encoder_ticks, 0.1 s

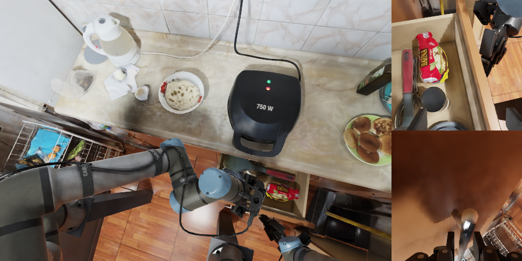R joints -150 -146 -141 -33 150 -31, 186 -469 -128, 57 75 -34, -50 -1 -87, 24. L joints -143 -129 -94 -26 70 43, 261 -378 32, -9 -49 -87, -98 18 1, 87. Camera 294 -250 814, 22 18 -96, 25 -96 -13
339,390,438,1674,3760,1701,24,422,582,975,1751,2845,2537,87

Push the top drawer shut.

370,379,438,1721,3784,1743,25,422,582,975,1751,2845,2537,87
